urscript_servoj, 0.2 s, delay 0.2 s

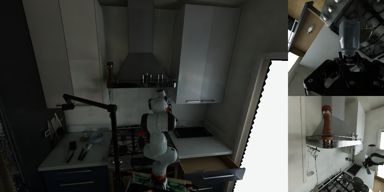R joints -4 -34 6 -135 -12 115 38, 435 -29 430, 21 -23 -95, 56 82 -8, 35. Camera -803 -41 1051, 94 20 -29, 21 -98 1
servoj([-0.0703, -0.5855, 0.1023, -2.3576, -0.2011, 2.0033, 0.6698])
rq_move(154)

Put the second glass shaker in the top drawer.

servoj([-0.1442, -0.4373, 0.0694, -2.3471, -0.2313, 2.0195, 0.7355])
rq_move(254)
